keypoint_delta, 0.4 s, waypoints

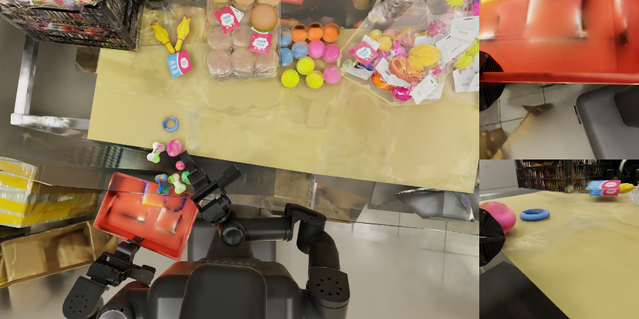R -180 1029 79, -52 43 74, 24 90 -35, 0. L -361 1124 -234, 9 97 22, -36 24 -90, 3. Camera 1044, 1 100 6, 100 -1 0

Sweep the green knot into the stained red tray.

R469500473463499468465499470 L501500499499500505496502497
